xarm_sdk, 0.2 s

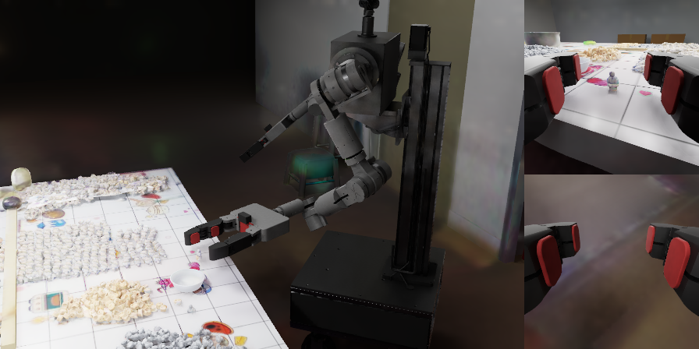R 701 -421 -41, 74 -3 -68, 0 -100 5, 106. L 399 693 46, 48 88 -4, 87 -48 -5, 106. Base. Head 52 37. Camera -345 2121 855, 34 -88 -34, -93 -36 0
right.set_servo_cartesian([700.9, -420.8, -41.3, 176.1, -47.4, 3.0])
right.set_gripper_position(850)
left.set_servo_cartesian([399.1, 692.8, 45.6, -124.6, -86.2, 5.8])
left.set_gripper_position(850)
base.move(0.0, 0.0, 0.0)
head.move(51.5, 37.1)

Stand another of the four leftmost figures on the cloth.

right.set_servo_cartesian([701.1, -420.9, -41.2, 175.9, -47.3, 3.2])
left.set_servo_cartesian([399.2, 693.0, 65.8, -161.8, -84.6, 45.1])
